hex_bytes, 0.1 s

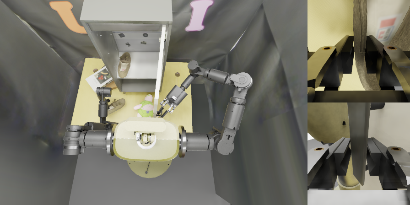R 59 901 215, -63 27 -72, -75 0 66, 20. L -433 1337 380, -11 99 -9, 64 0 -77, 14. Camera 1421, 1 95 31, 100 -1 0

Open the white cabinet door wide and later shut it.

7F27DE7E68247FF7F6CA9800800800800800800FFF
